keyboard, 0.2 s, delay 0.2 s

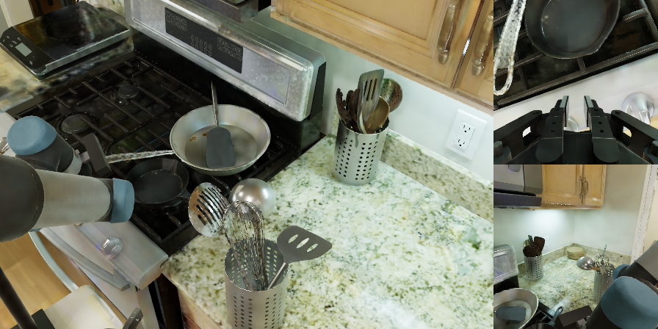R -342 845 763, 15 93 33, 45 24 -86, 20. Camera 943, 0 70 72, 100 0 0

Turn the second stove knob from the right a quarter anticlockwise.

> a12 r3 s10 k1 q3 l2 z6
